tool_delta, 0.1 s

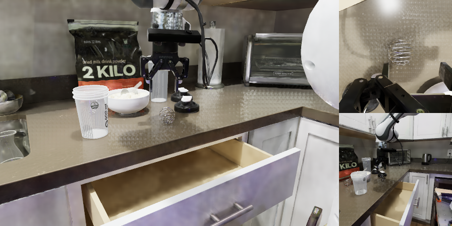R -18 158 706, -4 100 2, -98 -4 -19, 74. Camera 268, 0 31 95, 100 0 0

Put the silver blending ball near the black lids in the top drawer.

R489495513505504498499
